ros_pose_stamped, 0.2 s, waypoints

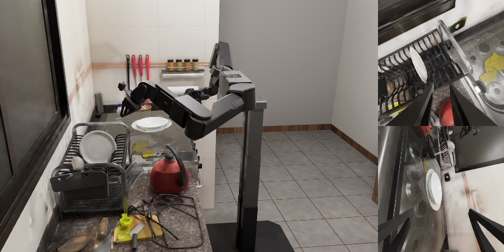R 316 -389 187, 75 64 -17, 29 -9 95, 99. L 658 218 325, 62 -22 -76, -44 -89 -10, 29. Base. Camera 528 1860 858, -9 -93 -34, -100 10 0
right_pose: {position: {x: 0.3164, y: -0.3889, z: 0.1872}, orientation: {x: 0.409, y: 0.647, z: 0.615, w: 0.191}}
right_gripper: {position: 0.0989}
left_pose: {position: {x: 0.6579, y: 0.2181, z: 0.3246}, orientation: {x: 0.908, y: -0.231, z: 0.348, w: 0.033}}
left_gripper: {position: 0.0291}
base: {forward: 0.0000, left: 0.0000, turn_left: 0.000}

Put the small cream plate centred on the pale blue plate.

right_pose: {position: {x: 0.3161, y: -0.3893, z: 0.1873}, orientation: {x: 0.409, y: 0.651, z: 0.609, w: 0.194}}
right_gripper: {position: 0.1000}
left_pose: {position: {x: 0.6769, y: 0.2537, z: 0.3147}, orientation: {x: 0.933, y: -0.144, z: 0.324, w: 0.067}}
left_gripper: {position: 0.0296}
